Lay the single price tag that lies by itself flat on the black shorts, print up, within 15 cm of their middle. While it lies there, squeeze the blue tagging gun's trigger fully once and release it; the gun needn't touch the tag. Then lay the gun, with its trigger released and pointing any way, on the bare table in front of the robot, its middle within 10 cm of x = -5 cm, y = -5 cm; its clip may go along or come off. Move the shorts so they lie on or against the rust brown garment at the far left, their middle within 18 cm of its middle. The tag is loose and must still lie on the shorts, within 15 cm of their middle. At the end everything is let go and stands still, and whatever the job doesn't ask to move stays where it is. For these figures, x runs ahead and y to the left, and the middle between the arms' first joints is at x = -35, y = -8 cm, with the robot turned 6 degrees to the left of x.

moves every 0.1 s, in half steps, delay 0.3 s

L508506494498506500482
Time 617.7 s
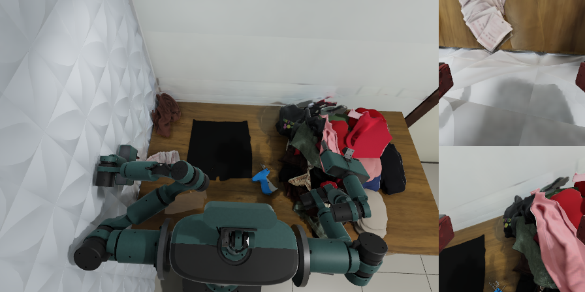C561 R612711368504535593593532484086e612751334 L413761366502595530494530405086e479672323

R496500498 L513512487496510500482
R494500498 L508508492498506500493
R496500500
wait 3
L500502500498500500500e500500498
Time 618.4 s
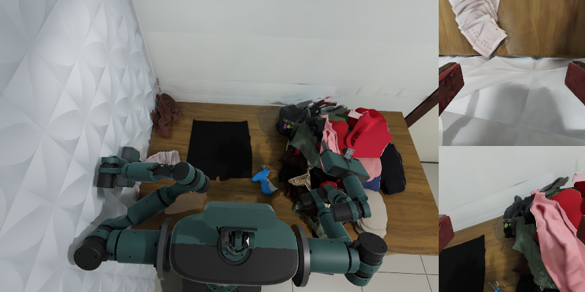C561 R612711368504535593593532484086e612751334 L415762364504596528489529405071e479673323

L506512494494504500500e500498500
L513524485486506501500e498496500
L519532477480510501500e496492502
L522540469476514501500e494490504
L526546463470518504500e492488504
L532548458468522504500e492486506
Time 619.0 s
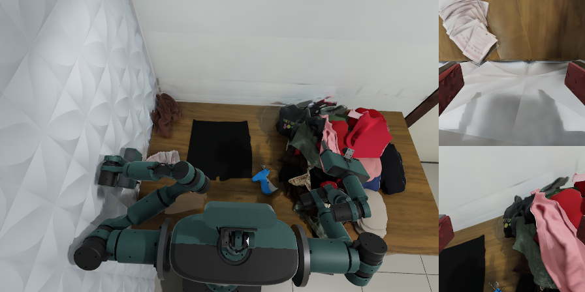C561 R612711368504535593593532484086e612751334 L418767361504598519484519403071e479672323

L536548454468526504500e492486506
L535546452466532506500e490486507
L538544454468538506500e490484507
L542540458472540506500e490484507
L546538461474544505500e490484507
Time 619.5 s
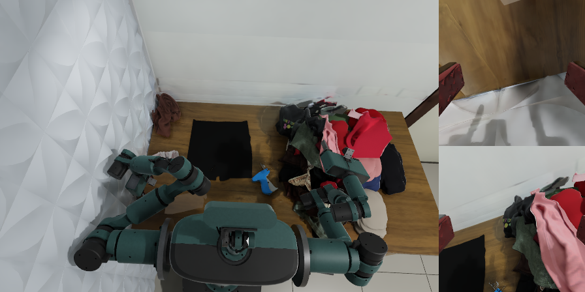C561 R612711368504535593593532484086e612751334 L426780349501599488463489408071e477669325

L550536467480548503500e492486506
L558534471484550501500e492486504
L565530476488550499500e494486504
L575530482494552494500e494486502
L585528483497552490500e496488502
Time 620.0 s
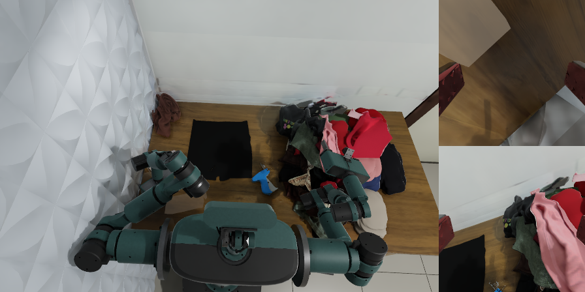C561 R612711368504535593593532484086e612751334 L439791338487594468430468436071e475665326

L593522483499550486500e496488500
L599518483501548484500e496488500
L605514480505544482500e498490498
L603508476505538480500e500490496
L603502474505536480500e500490496
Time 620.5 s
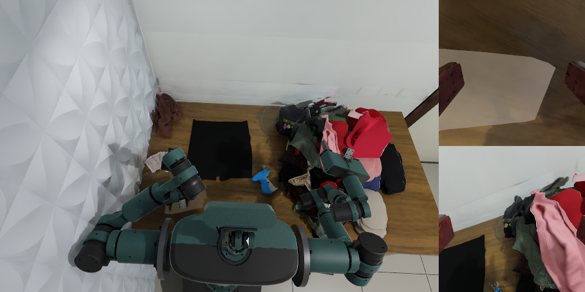C561 R612711368504535593593532484086e612751334 L462798333482594473406475477071e474662327

L593496473505530480500e498492496
L581494474503524482500e500492496
L567494478503518484500e500494498
L549494481501514488500e500496498
L528494490502508494500e500498498
